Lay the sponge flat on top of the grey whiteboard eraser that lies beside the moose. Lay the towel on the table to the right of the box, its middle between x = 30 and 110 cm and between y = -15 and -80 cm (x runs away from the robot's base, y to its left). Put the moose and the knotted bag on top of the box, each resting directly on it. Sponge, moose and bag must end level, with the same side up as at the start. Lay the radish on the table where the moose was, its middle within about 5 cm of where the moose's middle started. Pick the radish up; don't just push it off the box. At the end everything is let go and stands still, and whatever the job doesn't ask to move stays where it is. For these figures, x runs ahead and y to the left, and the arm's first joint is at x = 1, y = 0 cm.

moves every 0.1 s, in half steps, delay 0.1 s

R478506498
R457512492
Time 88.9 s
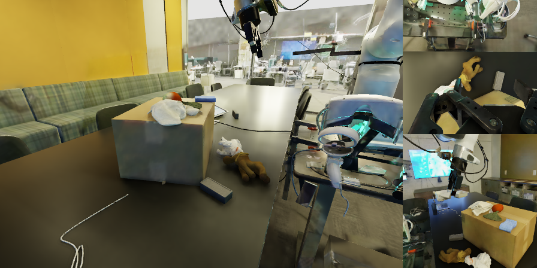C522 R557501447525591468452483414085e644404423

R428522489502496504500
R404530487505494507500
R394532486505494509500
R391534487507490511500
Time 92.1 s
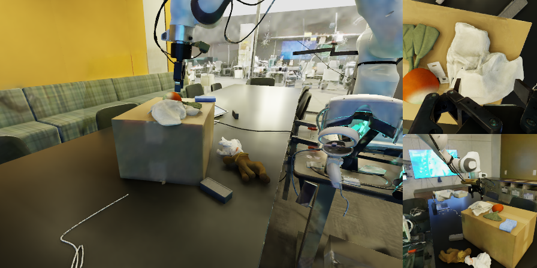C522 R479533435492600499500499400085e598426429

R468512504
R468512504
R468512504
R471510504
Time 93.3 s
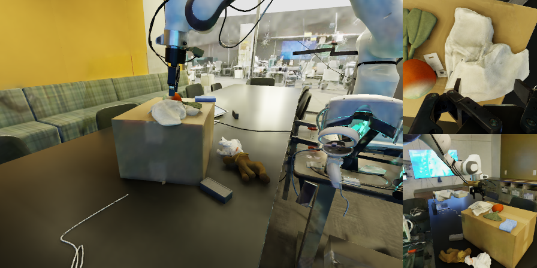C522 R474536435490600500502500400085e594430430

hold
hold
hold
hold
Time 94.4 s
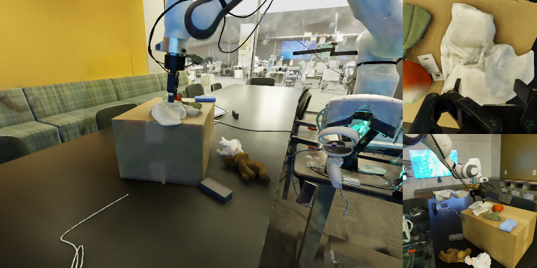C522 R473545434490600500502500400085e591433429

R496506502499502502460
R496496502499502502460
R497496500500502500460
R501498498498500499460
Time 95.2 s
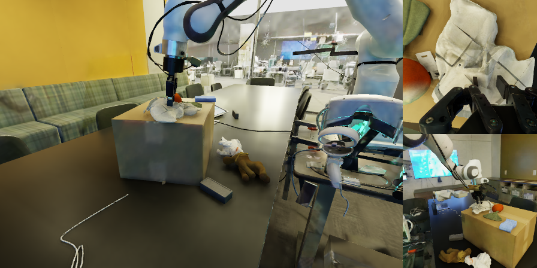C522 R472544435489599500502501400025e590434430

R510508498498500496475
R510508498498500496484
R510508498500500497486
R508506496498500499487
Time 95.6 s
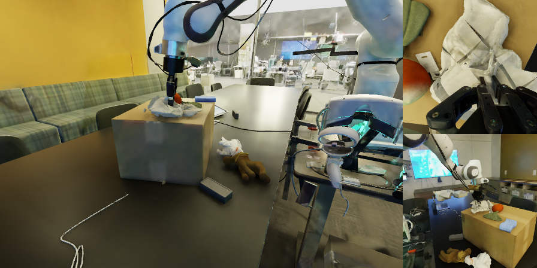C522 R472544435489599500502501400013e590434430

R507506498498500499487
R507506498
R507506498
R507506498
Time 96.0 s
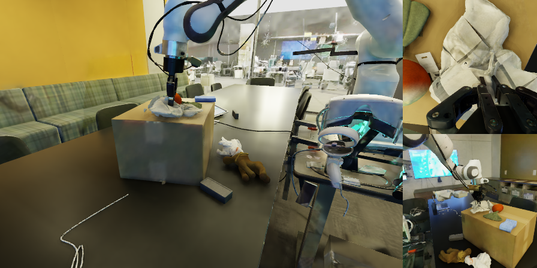C522 R472544434489599500502501400013e590433430

R507506498
R507480498
R507454498
R510408498
R507362498
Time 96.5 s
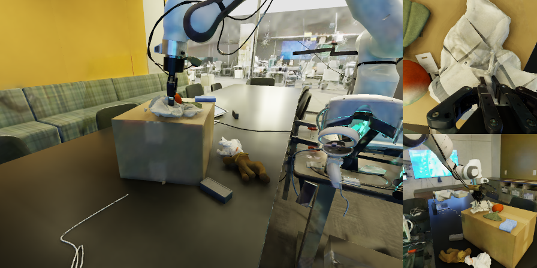C522 R473542434490600500502500400011e591432429

R506332500499500502490
R503318500499502502490
R503362497497500503490
R501408496
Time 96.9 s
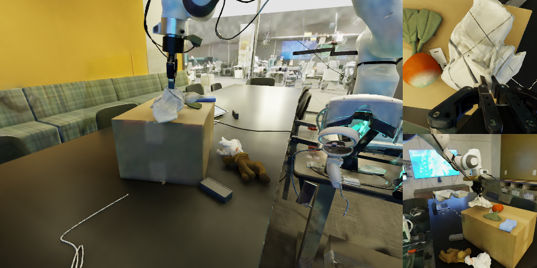C522 R474521435491600501502502400010e596427429

R498452496
R495474496
R495480496
R494478495
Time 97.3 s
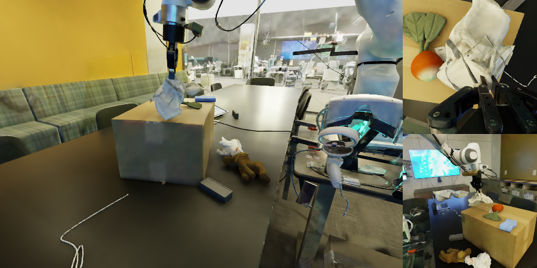C522 R474519435491600501501501400010e598426428

R493478496
R494480498
R496482499
R500488500
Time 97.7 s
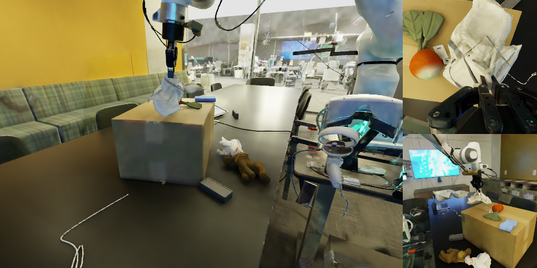C522 R473517434490599500502500400010e598425428

R503494500
hold
R503502500
R503504500
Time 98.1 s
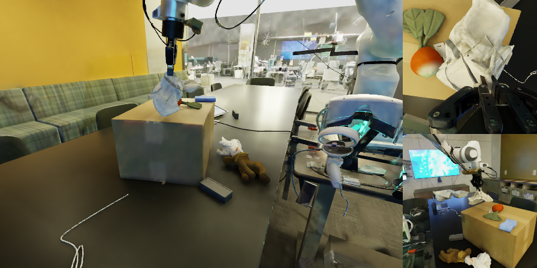C522 R473516434490599500502500400010e598425428

R503504500
hold
hold
hold
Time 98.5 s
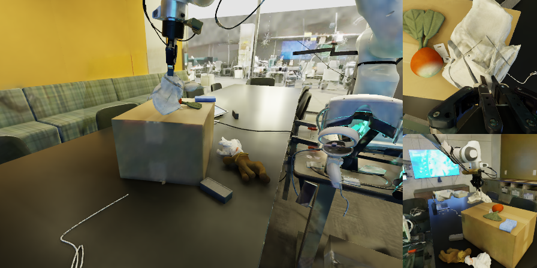C522 R473516434490599500502500400010e598425428

hold
hold
hold
hold
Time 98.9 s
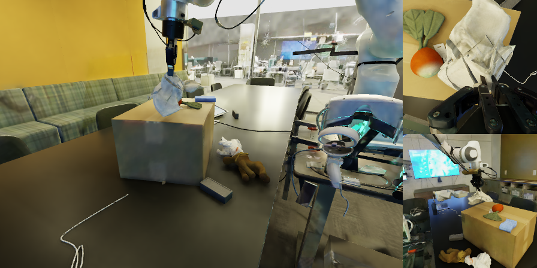C522 R473516434490599500502500400010e598425428

hold
hold
hold
hold
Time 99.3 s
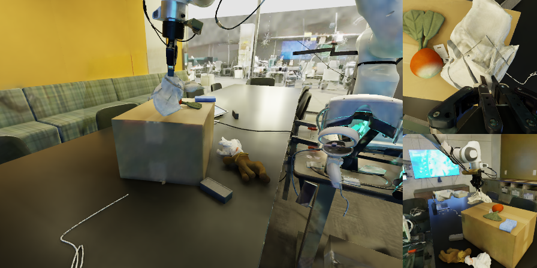C522 R474516434490600500502500400010e598425428

hold
hold
hold
hold
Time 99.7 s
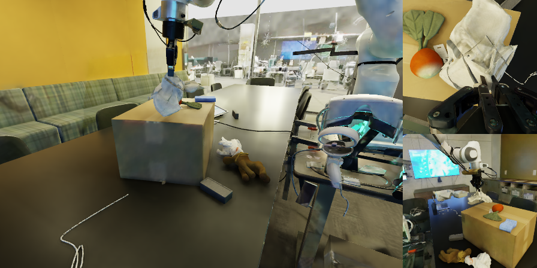C522 R474516434490600500502500400010e598425428

hold
hold
hold
hold
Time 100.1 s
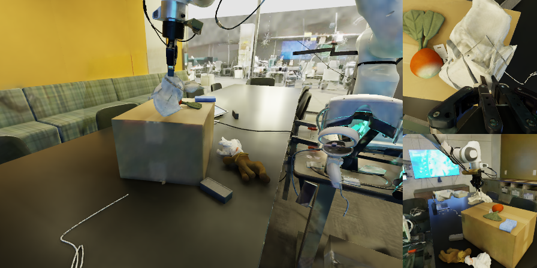C522 R474516434490600500502500400010e598425428

hold
hold
hold
hold
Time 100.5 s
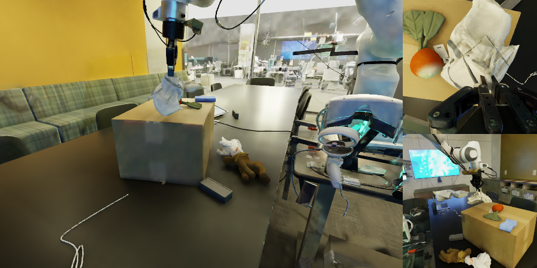C522 R474516434490600500502500400010e598425428

hold
R513482506
R529466512
R558454512
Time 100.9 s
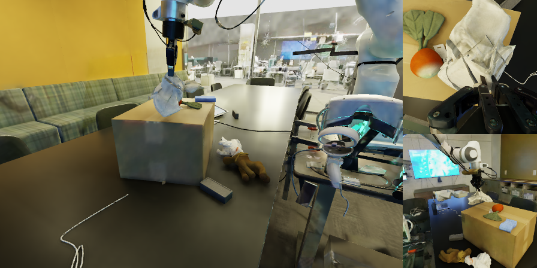C522 R474514435490599500502500400010e601423428

R583446510500502500491
R600446506
R608460515500502500491
R610474527
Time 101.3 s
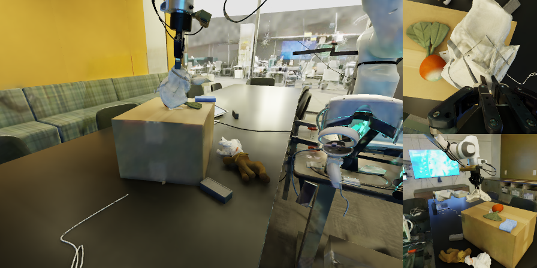C522 R483508436490599500501500400010e608418428

R611488539500502500491
R585496532
R580500539
R578502544499502502491
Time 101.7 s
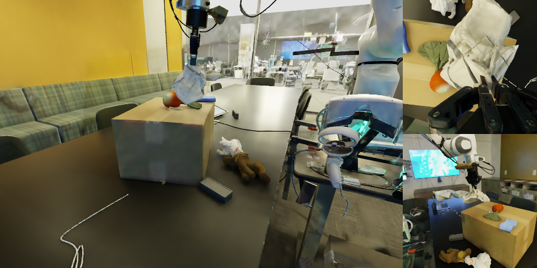C522 R496507441491600500499500400010e619412426

R582504551
R566500543
R568500544
R569500545500500503491
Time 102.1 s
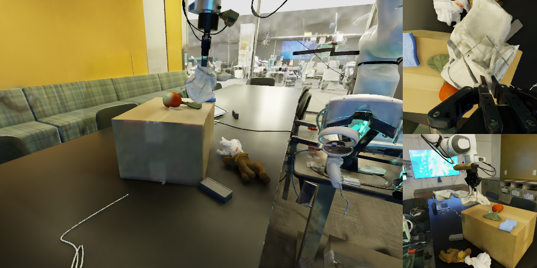C522 R506508448491600500498500400010e626409426

R576502553
R561500543
R562500547500502503491
R564502548
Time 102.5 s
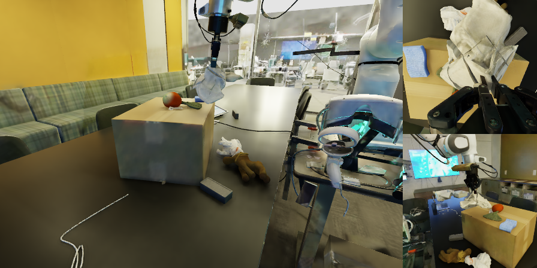C522 R517509457491600501496500400010e633407425

R570504556
R556502545
R557504548499500504491
R558504549499502504491
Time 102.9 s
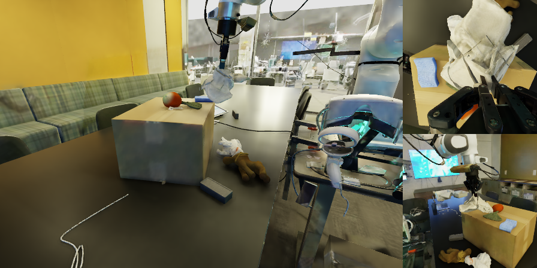C522 R525511463491600501495500400010e638406425

R566508555
R551504545
R552508547
R553512549500500503491
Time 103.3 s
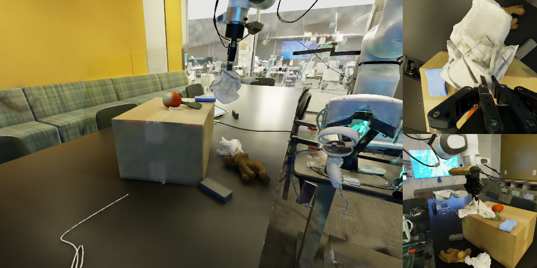C522 R535514472491600500494500400010e642405424

R559518557
R545512549
R546516551500500503491
R544520553
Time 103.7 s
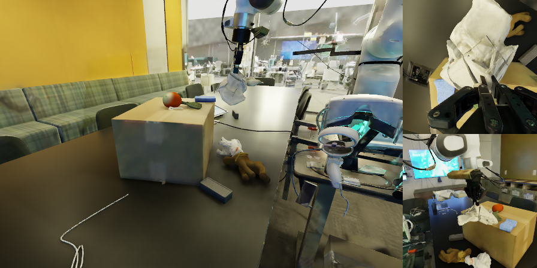C522 R542517479492600500493500400010e644405425

R549528560500502503491
R538522548
R537528552
R536532554
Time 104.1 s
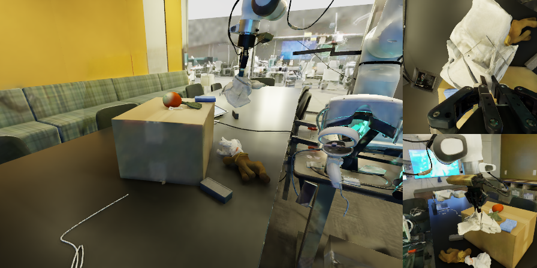C522 R550522486492600501491500400010e645405426

R538542563500500503491
R529536553
R523546556
R521554559500500503491
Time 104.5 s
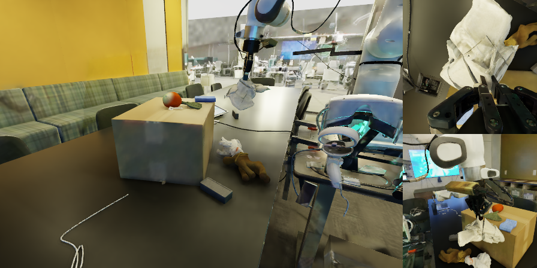C522 R556527493491600501490500400010e644405428

R523562566
R516552555
R515558557500502500491
R511562559
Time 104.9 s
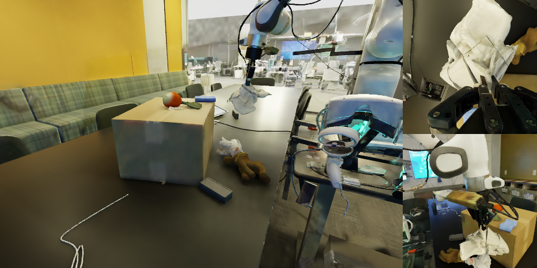C522 R561536500490599500489499401010e640406432

R513572566
R509560557
R505566559501500498491
R500570562
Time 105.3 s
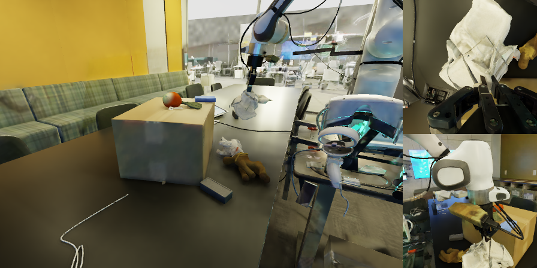C522 R565545506490599500488499401010e634408437

R497576568503500500491
R493562562
R494570563501500498491
R493574565
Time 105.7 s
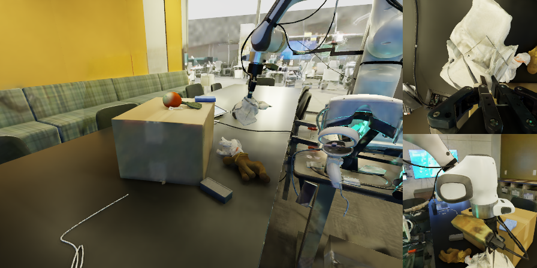C522 R567554511490600501486499401010e627412443

R492582569502500501491
R492592569
R490598568500500500491
R487594562
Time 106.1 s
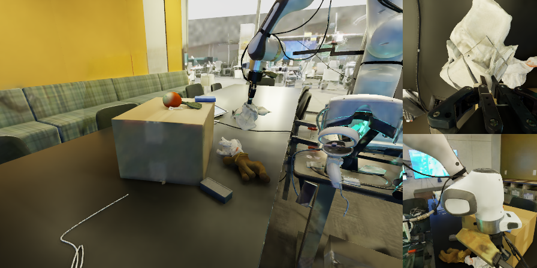C522 R570564517490600501485500401010e621416449

R484596562500500500491
R483598561
R481588554
R480592551
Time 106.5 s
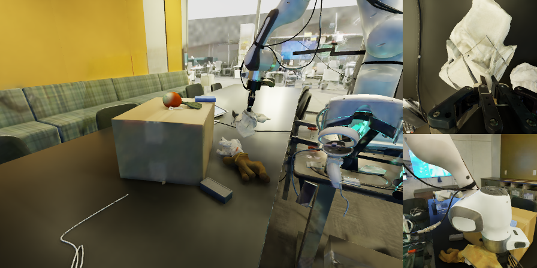C522 R571577523491600501484500401010e615425459

R479598550
R477582543
R478590542
R477590540
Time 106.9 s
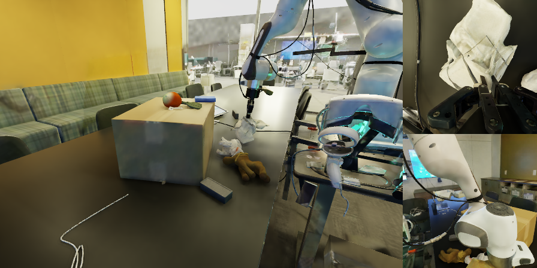C522 R572588527492600501484500401010e611433466

R476576535
R474572531
R474566528
R474560525
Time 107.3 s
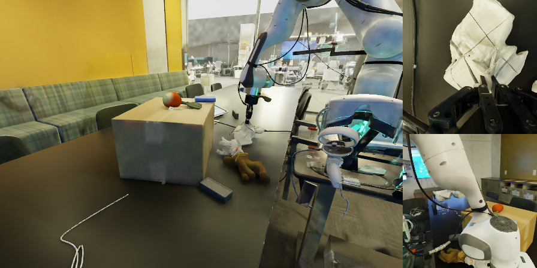C522 R571597529492600501484500401010e609440471

R475554523
R478544520
R479540519
R477536518
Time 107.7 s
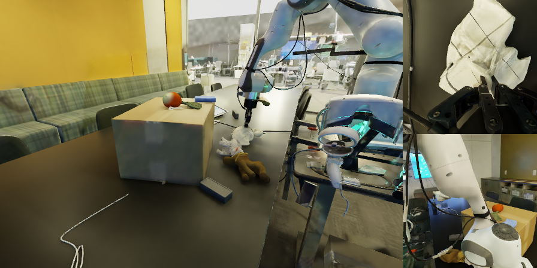C522 R571601530492600501484500401010e608443473

R479534516
R479536516
R480536515
R480534515
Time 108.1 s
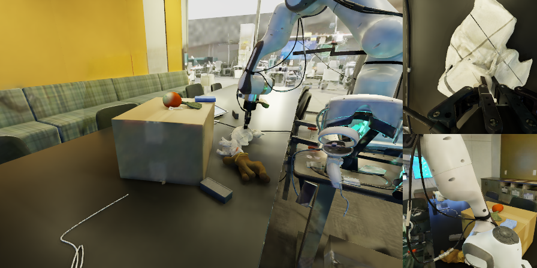C522 R570604530492600501484500401010e607446475

R481528516
R481524516
R483520514502500504540
R483518514500500503540
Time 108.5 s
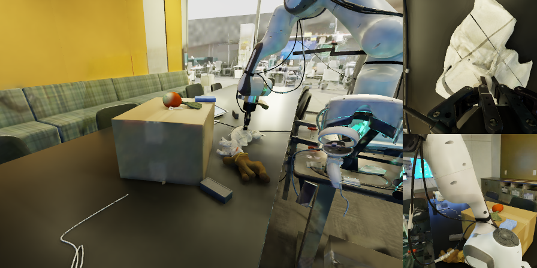C522 R570605530491600501484500401011e607447475

R484518513500498503540
R484518513500498503540
R487516510500498503540
R489512507500498503540
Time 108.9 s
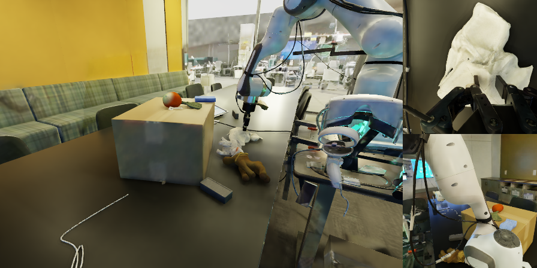C522 R568607531491600501484500401040e606449476

R493506505500500500540
R497502503500500500535
R500498500500500500526
R503496497500500500518
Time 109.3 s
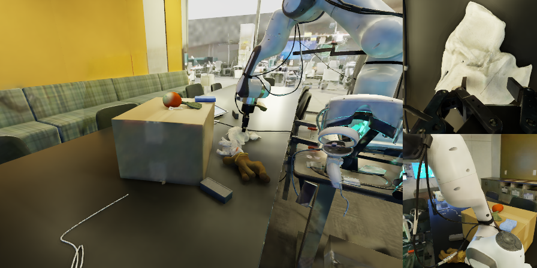C522 R567608532490599501484500401080e606450477

R503496497500500500509
R503496497
R503496497
R503496497
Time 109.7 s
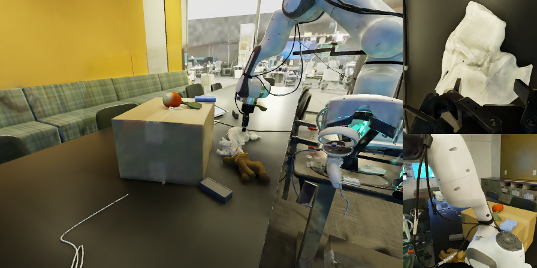C522 R567608532490599501484500401085e606450477

R503496497
R503496497
R503496497
R503496497
R503496497
R503496497
R503496497
R503496497
R501494496
R500494497
R500496497
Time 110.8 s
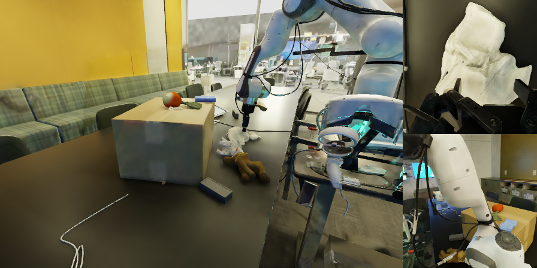C522 R568608532490599501484500401085e606450477

hold
hold
hold
hold
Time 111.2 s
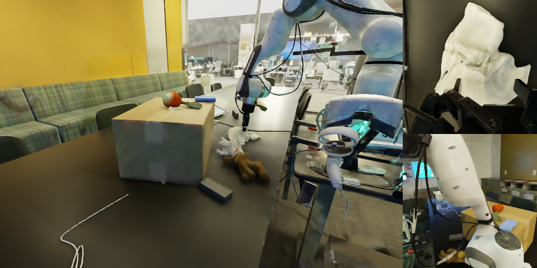C522 R568607532490599502485500401085e607448476

hold
R500476500
R500450497
R482412485
R465380468
R438370443
R418372423497502500500
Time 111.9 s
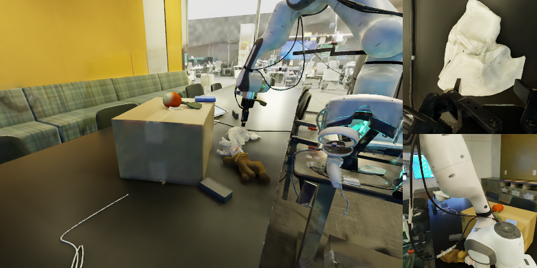C522 R561593530487599503486501401085e607439469

R412378413
R414386409
R426386414497504497500
R433382418497504497500
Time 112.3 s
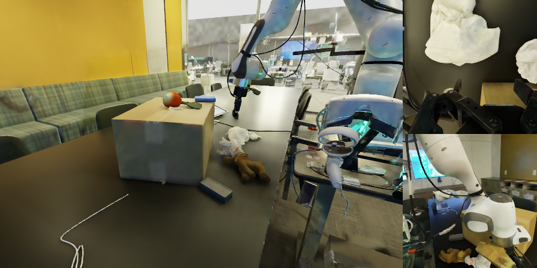C522 R545576517484599503486500401085e608428456

R433378428497506497500
R432376435498506496500
R419378453500506497500
R408384467
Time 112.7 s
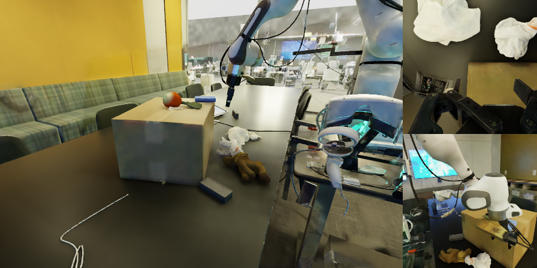C522 R534560508483598503486500401085e610422447

R392396488
R379408508500504497500
R398444519501504496500
R424478522500506494500
